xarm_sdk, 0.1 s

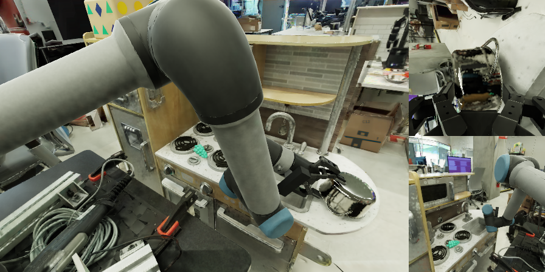R 686 -354 63, 40 -77 -50, -22 45 -87, 66. Camera 163 -341 514, 64 55 -54, 62 -78 -5
arm.set_servo_cartesian([686.4, -353.8, 62.6, -120.1, 0.5, -153.1])
arm.set_gripper_position(662)

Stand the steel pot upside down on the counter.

arm.set_servo_cartesian([684.0, -353.7, 58.0, -120.1, 0.1, -153.1])
arm.set_gripper_position(796)
